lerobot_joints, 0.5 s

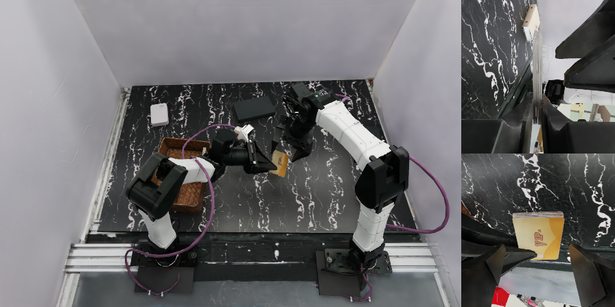R joints 29 109 103 -73 -11 45, 305 -72 170, 7 25 -97, -24 -94 -26, 72. L joints -33 99 45 34 45 -68, 269 -33 141, 18 -95 -24, -6 -26 96, 8. Camera -176 64 966, 51 4 -86, 4 -100 -3
{"right_j1.pos": 28.9, "right_j2.pos": 108.9, "right_j3.pos": 103.1, "right_j4.pos": -73.5, "right_j5.pos": -11.2, "right_j6.pos": 44.6, "right_grip.pos": 79, "left_j1.pos": -32.6, "left_j2.pos": 99.5, "left_j3.pos": 44.8, "left_j4.pos": 33.7, "left_j5.pos": 45.0, "left_j6.pos": -67.8, "left_grip.pos": 9}

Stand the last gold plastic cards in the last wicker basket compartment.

{"right_j1.pos": 20.0, "right_j2.pos": 100.5, "right_j3.pos": 96.1, "right_j4.pos": -78.0, "right_j5.pos": -12.8, "right_j6.pos": 35.2, "right_grip.pos": 100, "left_j1.pos": -25.6, "left_j2.pos": 90.0, "left_j3.pos": 47.4, "left_j4.pos": 9.9, "left_j5.pos": 46.9, "left_j6.pos": -54.8, "left_grip.pos": 0}
